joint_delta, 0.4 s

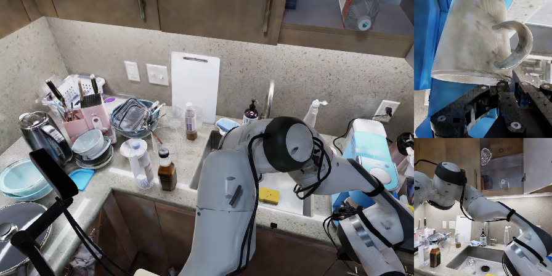R joints 15 52 -57 -132 135 98 -143, 536 -314 140, 89 12 -45, -19 98 -10, 9. Camera -107 -10 977, 67 23 -70, 33 -95 0

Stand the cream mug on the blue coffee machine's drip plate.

R479526519530511499505491
